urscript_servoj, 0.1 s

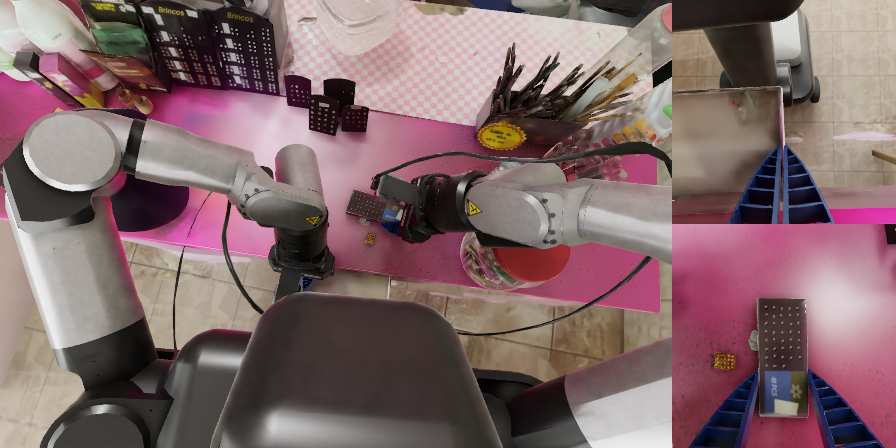R joints 34 -153 -30 -129 34 -16 40, 317 -106 19, 12 45 -89, 97 -22 2, 47. L joints 72 173 79 -115 -54 -65 19, 161 63 -22, -47 3 -88, 7 100 0, 3. Camera 134 -11 718, 21 2 -98, 8 -100 0
servoj([0.5994, -2.6621, -0.5278, -2.2586, 0.5906, -0.2785, 0.6903]) # right
rq_move(138) # right
servoj([1.2502, 3.0268, 1.3804, -2.0130, -0.9362, -1.1427, 0.3299]) # left
rq_move(248) # left

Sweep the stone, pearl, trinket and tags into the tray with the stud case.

servoj([0.5588, -2.6735, -0.4910, -2.3203, 0.5987, -0.2384, 0.7120]) # right
rq_move(165) # right
rq_move(255) # left
